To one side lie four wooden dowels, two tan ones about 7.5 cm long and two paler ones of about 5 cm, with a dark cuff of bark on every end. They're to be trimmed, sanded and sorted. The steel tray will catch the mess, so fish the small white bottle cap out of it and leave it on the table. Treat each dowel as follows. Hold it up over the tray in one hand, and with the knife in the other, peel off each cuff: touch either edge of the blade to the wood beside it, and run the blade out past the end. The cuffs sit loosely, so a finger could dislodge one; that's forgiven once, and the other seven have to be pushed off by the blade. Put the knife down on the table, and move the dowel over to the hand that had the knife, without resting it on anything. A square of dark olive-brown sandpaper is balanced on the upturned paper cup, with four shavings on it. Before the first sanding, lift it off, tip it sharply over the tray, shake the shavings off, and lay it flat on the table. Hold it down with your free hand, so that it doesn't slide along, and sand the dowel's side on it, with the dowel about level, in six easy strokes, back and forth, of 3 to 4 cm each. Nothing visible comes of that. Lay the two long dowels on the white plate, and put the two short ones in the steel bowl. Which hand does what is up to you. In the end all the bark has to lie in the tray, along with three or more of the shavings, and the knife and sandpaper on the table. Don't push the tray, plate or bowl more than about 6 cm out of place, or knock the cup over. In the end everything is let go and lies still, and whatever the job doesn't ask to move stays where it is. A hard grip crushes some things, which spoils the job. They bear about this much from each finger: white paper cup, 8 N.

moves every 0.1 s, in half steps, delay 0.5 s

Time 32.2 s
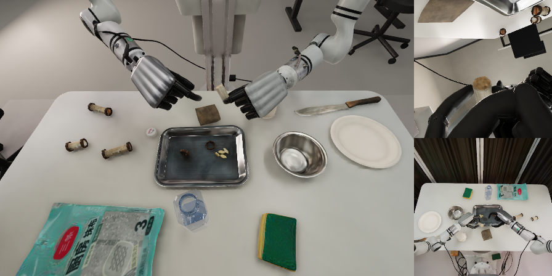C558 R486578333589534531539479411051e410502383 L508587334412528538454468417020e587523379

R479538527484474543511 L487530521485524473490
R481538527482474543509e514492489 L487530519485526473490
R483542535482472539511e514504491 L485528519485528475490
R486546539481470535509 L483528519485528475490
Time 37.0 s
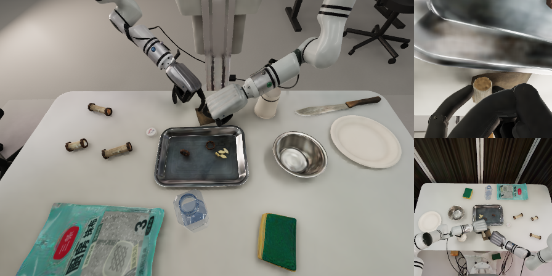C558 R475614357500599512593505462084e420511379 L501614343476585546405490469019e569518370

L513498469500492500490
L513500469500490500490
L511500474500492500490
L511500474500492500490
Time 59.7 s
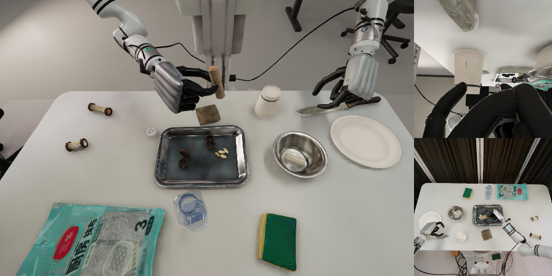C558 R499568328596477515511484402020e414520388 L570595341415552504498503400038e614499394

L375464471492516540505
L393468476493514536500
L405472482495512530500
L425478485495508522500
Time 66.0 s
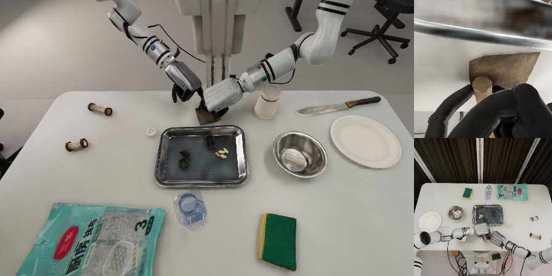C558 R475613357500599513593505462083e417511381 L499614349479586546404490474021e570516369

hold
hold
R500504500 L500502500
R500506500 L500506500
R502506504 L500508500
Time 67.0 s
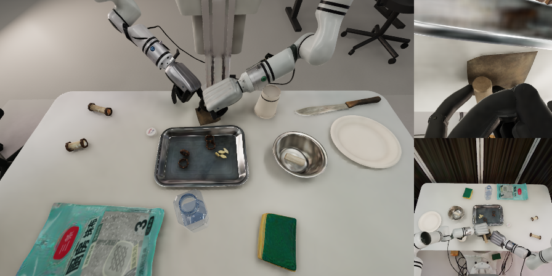C558 R474614356500599512593505463083e417511381 L499614348479586546404490475021e570516369

hold
hold
hold
hold
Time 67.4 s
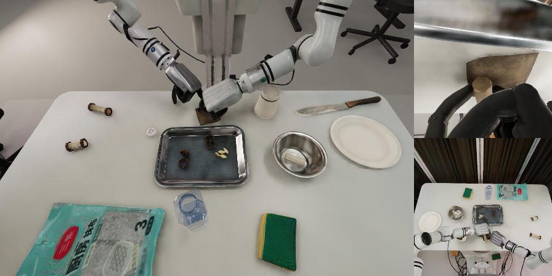C558 R475614356500599512593505463083e417511381 L499614348479586546404489475021e570517369

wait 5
L502500500
L504500496
L509500484502494500490
L513500473500492500490
L517500463500490500490
L518502461500490498490
L519502463498490498490
L519502463498490498490
L509502484500496498490
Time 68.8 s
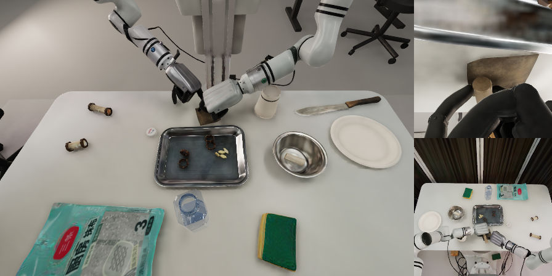C558 R475614356500599512593505463083e417511381 L499614348477585547404489473021e570517370

L502502504500502498490
L493500522500508500490
L489500528500510500490
L485500535502512500490
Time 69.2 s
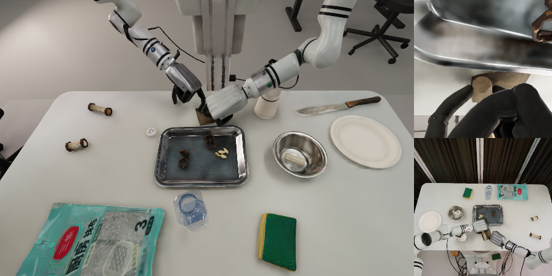C558 R475614356500599512593504463083e417512381 L501614342474585546406489467021e570518370

L486500539504512500490
L485500537502510502490
L487500533502510502490
L494500510502504500490
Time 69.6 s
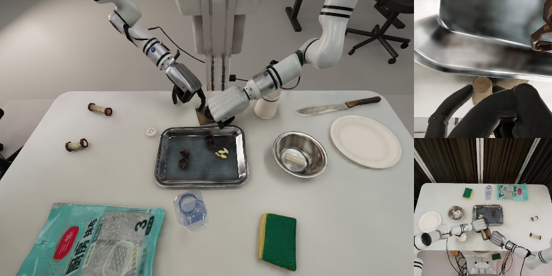C558 R475614356500599512593504463083e417512381 L502614341474586545406489467021e570518370

L504498490500498500490
L507498478500494500490
L511498470500492500490
L511500472500492500490
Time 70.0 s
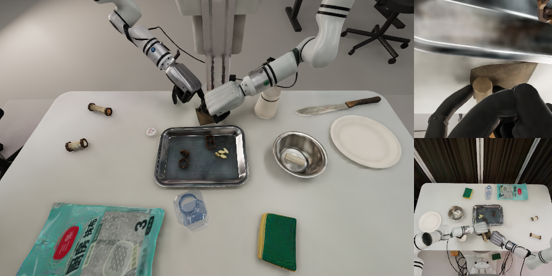C558 R475614356500599512593504463083e417512381 L500615347477585548404490473021e569518370

L511500476500492500490
L513500471500492500490
L517500465498492500490
L506500490498498500490
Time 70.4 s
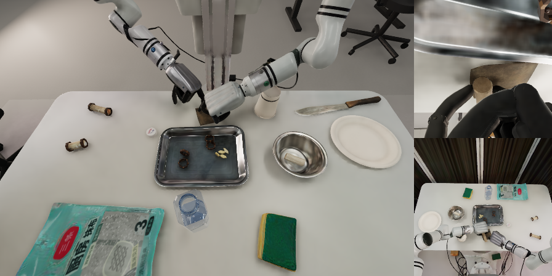C558 R475614356500599512593504463084e417512381 L500614345476584549405490471021e569518370

L495500514500504500490
L491500526502508500490
L487500531502510500490
L487500533502510500490
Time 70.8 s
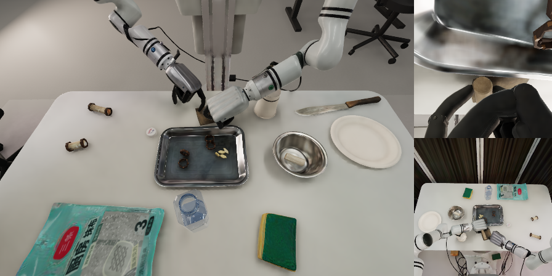C558 R475614356500599512593504463084e417512381 L502614341473584548407490466021e569519370

L487500531502510500490
L489500528500510500490
L487500529500510500490
L494498510502504500490
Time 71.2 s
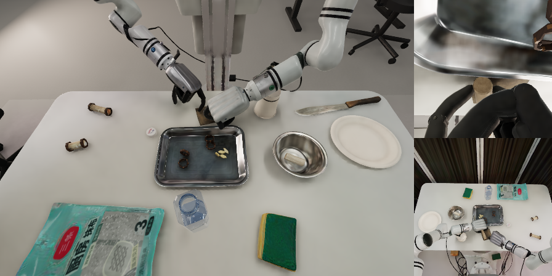C558 R475614356500599512593504463084e417512381 L502614342474584548406490467020e569519370

L504498490502498500490
L509498476500494500490
L511498474498494502490
L511500476500494502490
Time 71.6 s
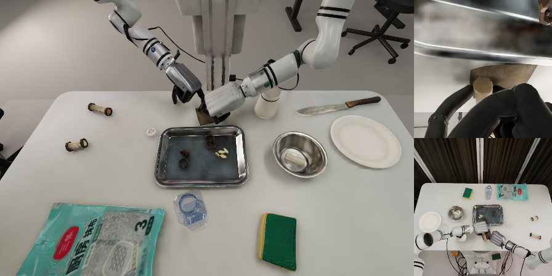C558 R475614356500599512593504463084e417512381 L500615347477583550404490472020e569518370

L511500476500492500490
L511500476500494500490
L515500469500492500490
L506500490498498498490
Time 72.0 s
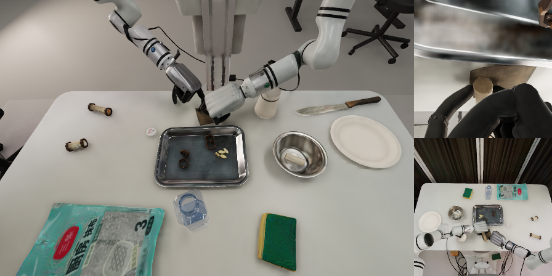C558 R475614356500599512593504463084e417512381 L500614345476583551405490471020e568519370

L495500516500504500490
L489500526502508500490
L487500531502510500490
L485500533502512500490
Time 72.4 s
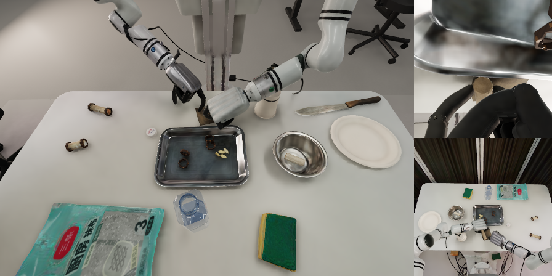C558 R475614356500599512593504463084e417512381 L502614341472582550407489466020e568520371

L487500531500510500490
L487498531500510500490
L487498533502510502490
L495498514500506500490
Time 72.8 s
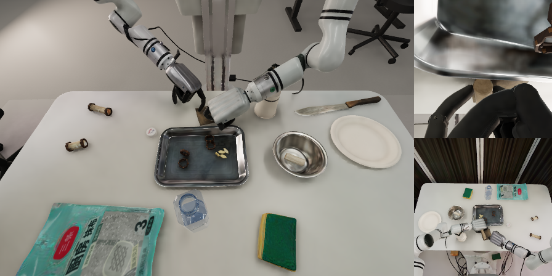C558 R475614356500599512593504463084e417512381 L502615342473582550406490467020e569520371

L496498504
hold
hold
hold
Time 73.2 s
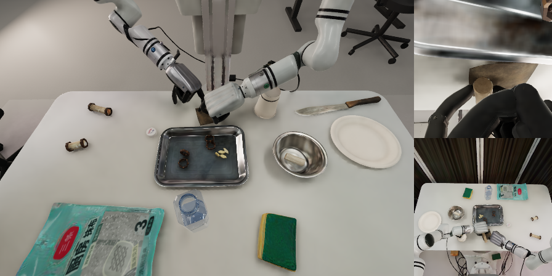C558 R475614356500599512593504463084e417512381 L500615347476582553404490473021e568519370

R496484502500502502500 L506476496500498500490
R492468502500504502500 L514454493500494500490
R466468493502520500496 L547430478500480498490
R443472482504534500500 L577420469500470498490
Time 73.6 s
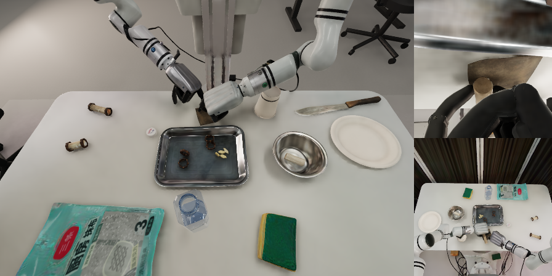C558 R475614356500599512593504463084e417511381 L499615349477582553404490474020e568518370

R431482485512540504495 L602410460502460496490
R433482485516540503500 L608404458502456496490
R431484485516540505493 L620418455502454496490
R429484483514540507495 L630438453500454494490
R429482483512540510492 L638478454500454494490
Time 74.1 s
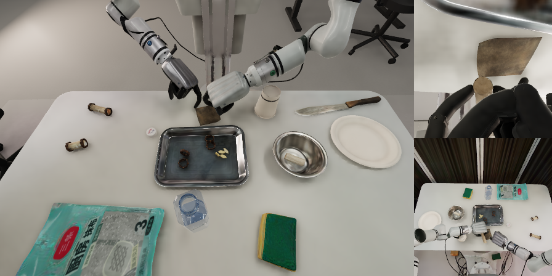C558 R470611359499599516589508455084e414507381 L504605348474582551406490467020e575508368

R427482483510540512494 L640506456500454496490
R425484485505540514492 L641528460502456496490
R423484483501540516495 L636534458502458496490
R421484483495542516492 L634538459500458494490
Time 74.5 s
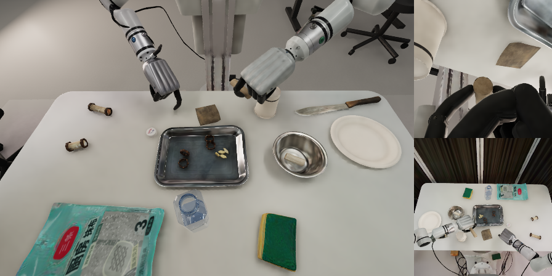C558 R455610359501595530572520434079e410501382 L526589341462582543419493441020e593490372

R421482483491542516494 L633538463500460496490
R425484487487540515493 L631538465502460496490
R425486489483538515495 L633538463500460496490
R428488491479538513492 L629540465502460496490
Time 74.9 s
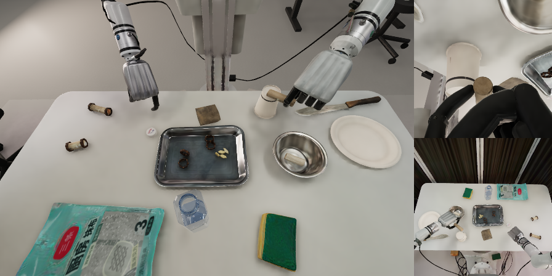C558 R439608359503592538548532419068e411495381 L553590332453583531441497419020e603488380

R427486489476538511494 L629540465502460496490
R429486489474538511493 L613534467500464496490
R430486491472538511500 L601532472500468496490
R436488493472536507494 L577534479502474498490
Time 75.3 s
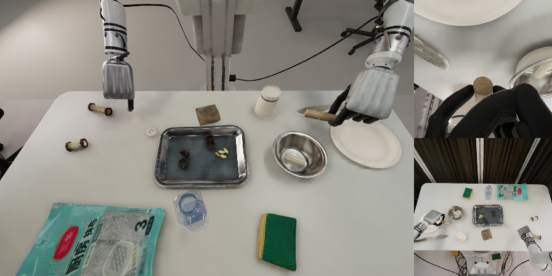C558 R423606358503594533519532407057e411496381 L580598324449584517467498406020e608494384

R438486493472532507500 L563536483502478498490
R448486492478526507500 L530538495500484498490
R458488494484524505500 L510538502500488498490
R476490493490514502500 L498524502500492502522
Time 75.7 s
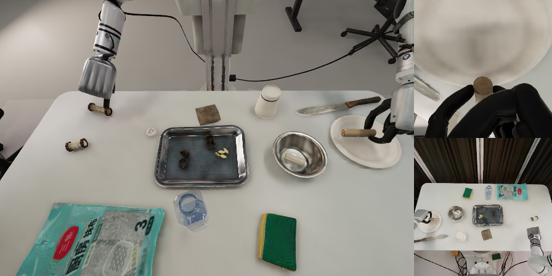C558 R409605357502598518491518402047e409504384 L605605317449586503493499400020e609502387

R492490492494504502500 L502508500500496502522
R498490490 L502502502500500500517
R498490490 L502500502500500500506
R498490490
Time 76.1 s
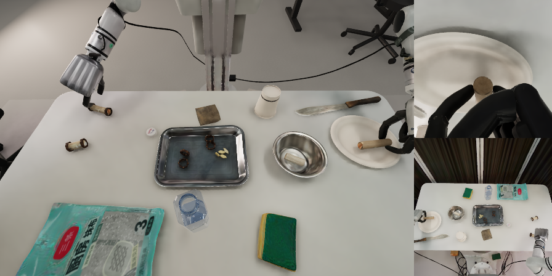C558 R398604357501600503470503405042e407511388 L616612314451587496507500400020e607510388

R498490490
R498492492
R498496494
R500496496
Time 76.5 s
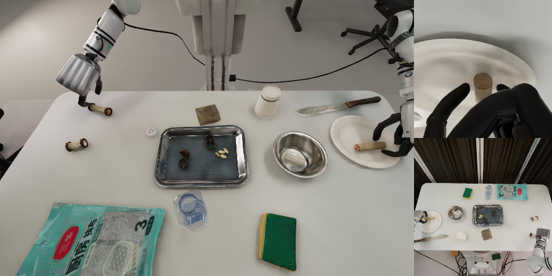C558 R396604358501600502466502406042e406512389 L615613314450587495509500400031e606513388

hold
hold
hold
hold
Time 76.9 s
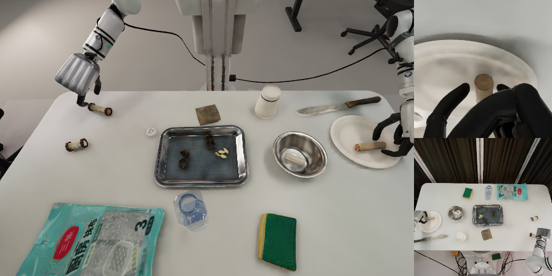C558 R396603357500600500466500406042e407512389 L616614314450587495510500400031e606513388

L500482504
L500462508
L510460540500496492506
L513468572499494484506
L514482606503490486507
L519482613501488484506
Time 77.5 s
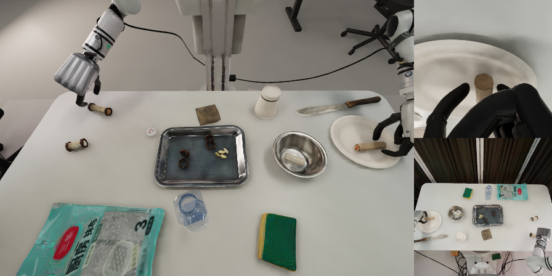C558 R396603356500600500466500406042e407511389 L615613314450587496509500400032e607511389

L518484609501490484507
L516488601501490486507
L513488584502492488507
L511492574502494490506
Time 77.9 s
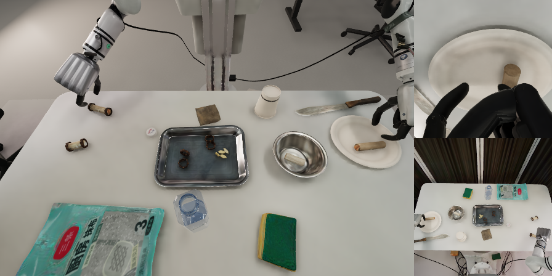C558 R396603356500600500466500406042e407511389 L616608326458591496510501400034e612502392

L508492558502496490506
L506496548502496492505
L503498524
L502500508
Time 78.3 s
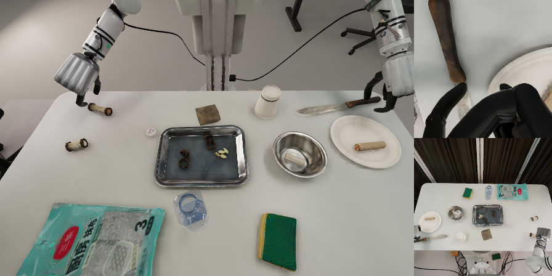C558 R396603356500600500466500406042e407511389 L619605347469595496515501401038e617498398

hold
hold
R510514490 L486516489
R519526479 L473530477
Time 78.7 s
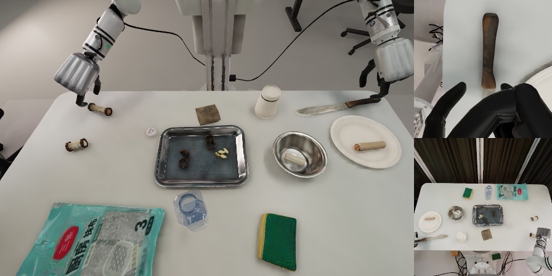C558 R396603356500600500466500406042e407511389 L621604358475597496518500402040e619499402

R523544483 L469546475
R516552489 L475556481
R510546500 L484550493500502502482
R504536506 L488538498500502502482
R500520506500500498461 L496522502500500500468
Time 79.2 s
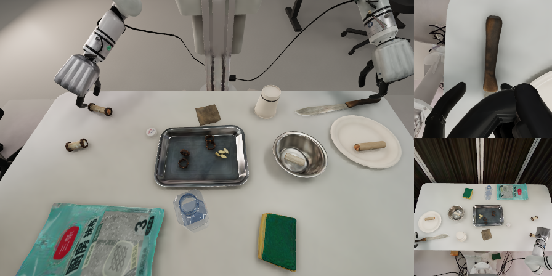C558 R397604355499600499466499406042e408513389 L620605358476597496519501402040e618501402

R502508504500500498461 L496510502502500500476
R500502502500500500484 L496506502502500502482
R500502502502500500484 L496506504502500502482
R500502502502500500484 L496506504502500502482
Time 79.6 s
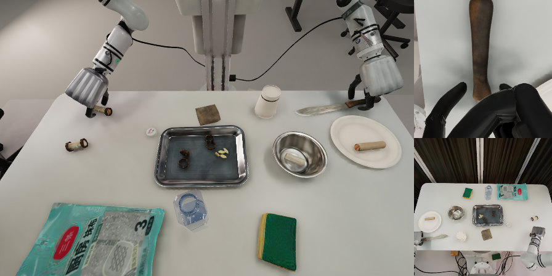C558 R399612352500600499467499406041e412519388 L616614354475597495518500402032e615509400

R502484502 L494484504
R502466500 L494460502
R525458485498490500490 L490420488496510498490
R551462476498482500490 L487394477492518494490
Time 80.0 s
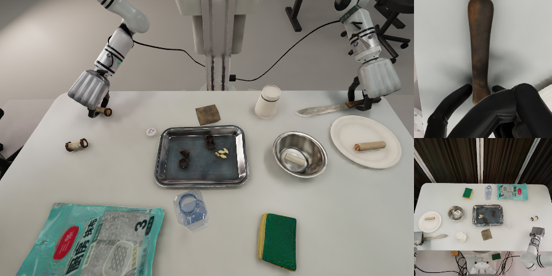C558 R399614352500600499467499406020e412520389 L616616354475597495518499402023e615511401

R583468467498472498490 L471380467488524494490
R594470458496466496490 L458374460486528495490
R604474456496464496490 L430404447486530495490
R604476460498464498490 L409432434486532495490
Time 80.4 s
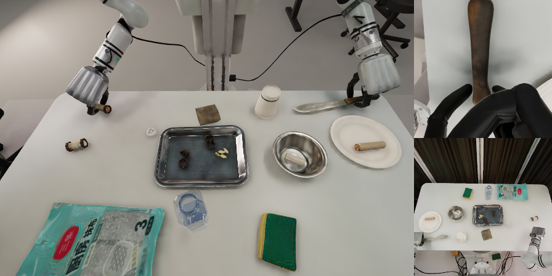C558 R402609352501600500469500405020e412517387 L614609355474596497516501401023e616503400

R608476460498464496490 L385466429486530499490
R606476460498464496490 L383484425486528499490
R606476460498464496490 L375498429490528500490
R608476460498464496490 L377498427490528498490
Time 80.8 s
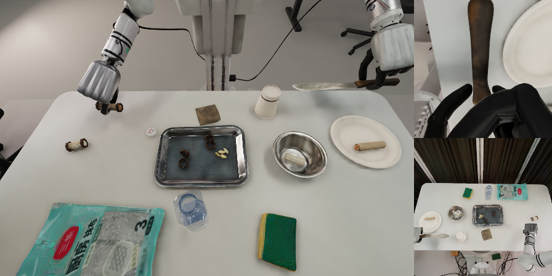C558 R417604346503600499487499401020e415514383 L606589350476597495500495400023e617490398

R608474458498466496490 L375498429488528498490
R606474458498464496490 L375498431488528498490
R604474458498464496490e523472485 L375504431490528498490
R604474458498464498490e523472487 L375508431490528498490
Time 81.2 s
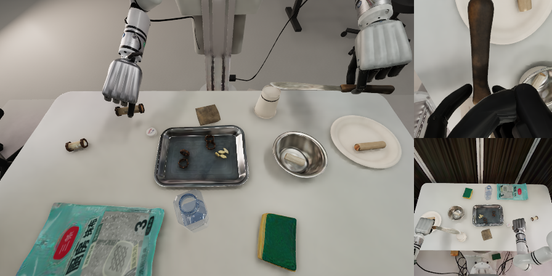C558 R439599338505600498512498401020e423510377 L585583336477597492479487403023e612490389

R604474460498466496490 L377520433490528498490e441538464
R601476462496466496490 L379530435490528498490e437548471
R589478466498470498490 L390538442490526498490
R581480471498472498490 L396538448490526498490
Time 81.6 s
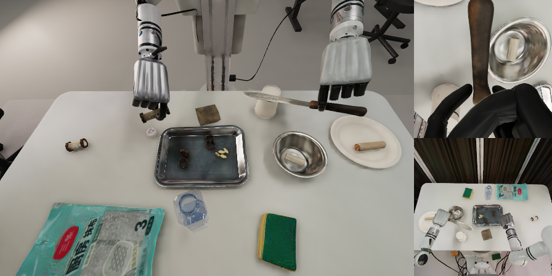C558 R460594330508600499537496407020e430504373 L561583322478597489460480410023e601496378

R569486473498476498490 L412536458494522498490
R559492478498478498490 L422530463494518498490
R537510486500482498490 L439522472494514498490
R520528495500484500490 L449516480494512498490
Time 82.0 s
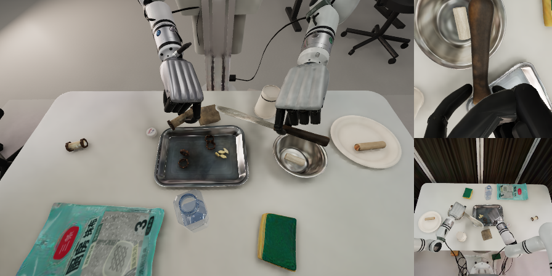C558 R481589322511599500558493418020e434499370 L538588308477596486444475421023e589503371

R504526504500492502490 L472508489498508498490
R500510504 L488502496
L496498498
L498496496
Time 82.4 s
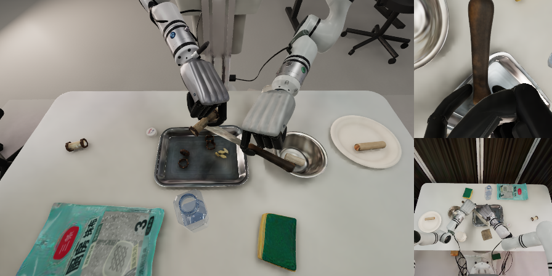C558 R494587316513599500570491429020e438496369 L522595299476596485434473431023e578512369

L498496498
L496496498
L498496498
L498496498
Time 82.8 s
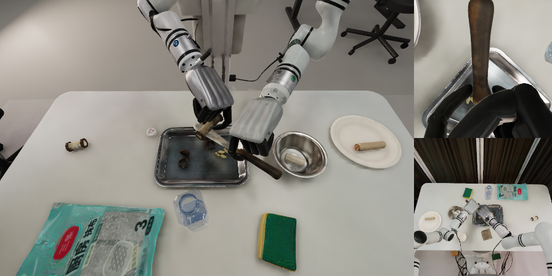C558 R496590316513599501573491433020e438499369 L518597298477596485430473434023e574515369

hold
hold
hold
hold
R502510506 L498496502
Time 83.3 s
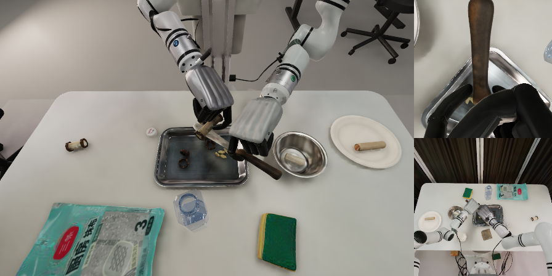C558 R496590316512599501573491433020e438499369 L518597298477596485430473434023e573514369

R506518512 L496494506
R509526518500498502490 L492488508500500498490
R511526518 L492482506
R506518512 L494480502502502500490
R504510508 L500484500
L496490494
R502502504 L490496490
R500502504 L483494485
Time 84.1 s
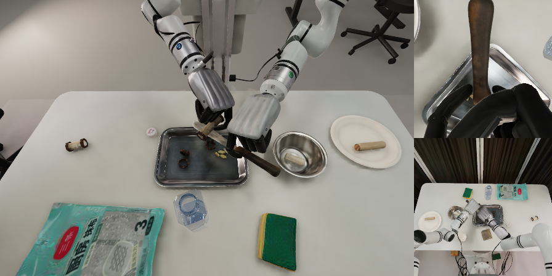C558 R497594318512599500574491433020e439502370 L516595299478596485429473434023e574513368

R502504504 L481494483
R502504504 L477494481
R502504506 L475492479
R494504496492502506490 L479506485506498496490
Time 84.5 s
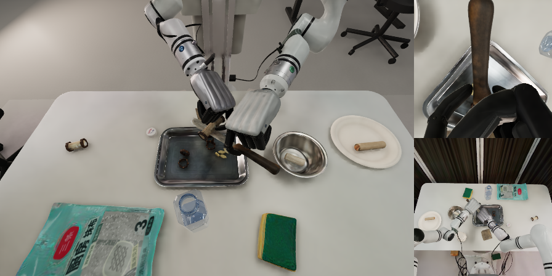C558 R497595319512599500574491433020e440504370 L516593299478596486429474435023e574510367

R485502485484504513490 L488522492514496489490
R477500471477508521490 L488522494523494481490
R470498463469510527490 L484510489529492475490
R471500465471510525490 L481490485527490477490
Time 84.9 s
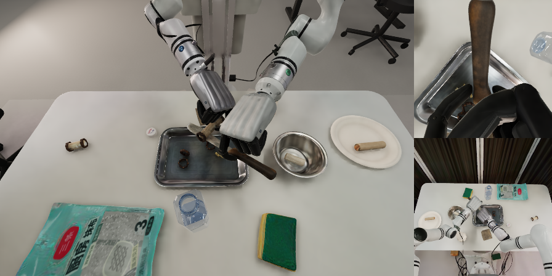C558 R497595319511599499574491433020e441504370 L512591295478596486429474435023e571509367

R473500469473508523490 L483484487525492479490
R485498479483506515490 L488484494517496487490
R498500492492502506490 L492482496508498496490
R500496496 L506492506
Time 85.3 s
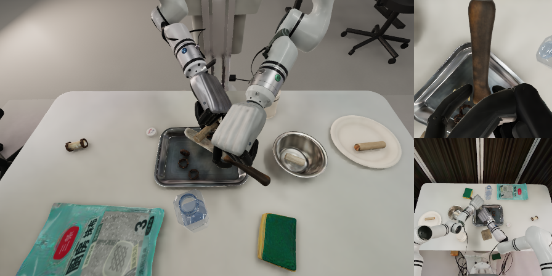C558 R493596315499599486572492432020e445508371 L510595292489599496429489430023e564505365

L510498512
L517500517
L521502517
L525500519
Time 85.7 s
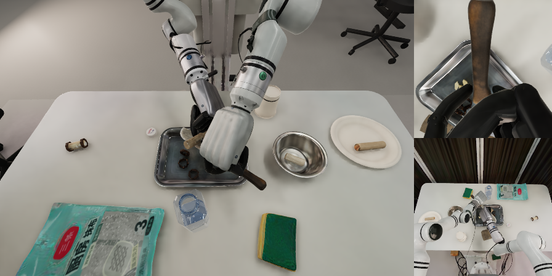C558 R488596310484595472570491429020e450515373 L507592290501599510433508427023e552495363

L527500523
R498488498519494481490 L523500517
R496476498539488462490 L521500513
R484468489537488466490 L516500511
